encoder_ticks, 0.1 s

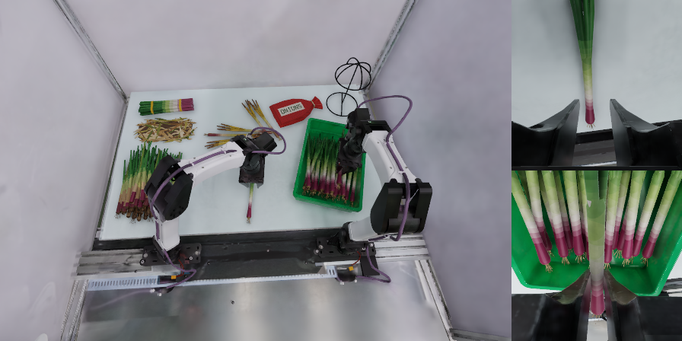R joints -3 83 66 -64 -2 14, 248 -302 124, 17 3 -99, -27 -96 -7, 13. L joints -51 110 85 -55 -5 -43, 229 12 77, 17 -7 -98, -13 -99 5, 34. Camera -169 13 963, 45 -1 -89, -5 -100 -1
2018,2993,2803,1323,2028,2206,13,1470,3301,3011,1419,1991,1558,34

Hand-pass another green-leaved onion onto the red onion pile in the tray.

1999,3025,2748,1373,2064,2194,11,1470,3310,2996,1409,1971,1557,34
